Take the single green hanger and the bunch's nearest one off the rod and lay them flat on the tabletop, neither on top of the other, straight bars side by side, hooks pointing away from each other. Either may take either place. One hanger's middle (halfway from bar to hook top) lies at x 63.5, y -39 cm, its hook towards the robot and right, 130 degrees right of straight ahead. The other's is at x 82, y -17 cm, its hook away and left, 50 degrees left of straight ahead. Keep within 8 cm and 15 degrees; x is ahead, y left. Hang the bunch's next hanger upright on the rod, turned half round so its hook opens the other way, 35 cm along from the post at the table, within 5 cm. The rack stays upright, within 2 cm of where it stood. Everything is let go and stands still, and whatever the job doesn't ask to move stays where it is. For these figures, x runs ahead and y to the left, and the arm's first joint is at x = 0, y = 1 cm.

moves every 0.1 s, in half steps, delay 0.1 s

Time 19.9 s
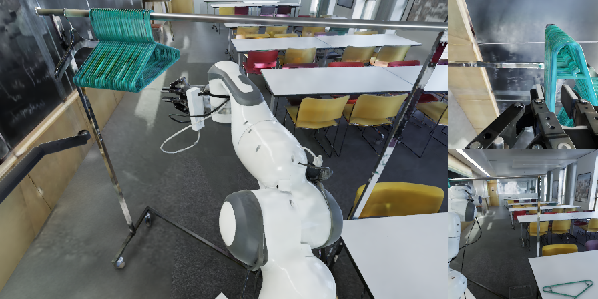C537 R443587455405507532494400504027e526585316

R509480548511506511500
R517488543506506508500
R520492539506508506500
R518494537506508506500
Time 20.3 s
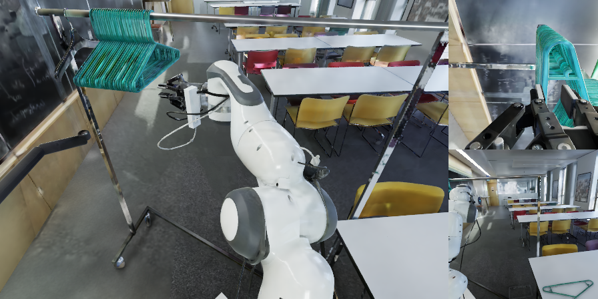C537 R441585457405503531497400501027e526587320

R516496535504506504500
R514498529504506504500
R509500521
R505502512
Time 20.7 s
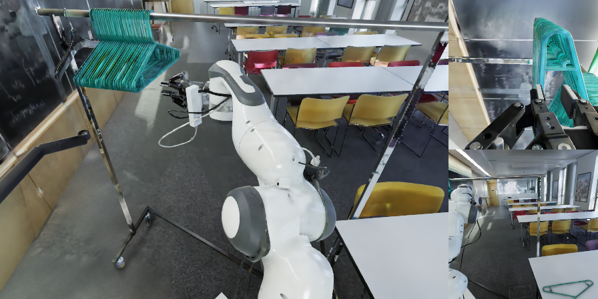C537 R443584460406501533499400499027e526589322

hold
R498498498
R498496496
R500498496
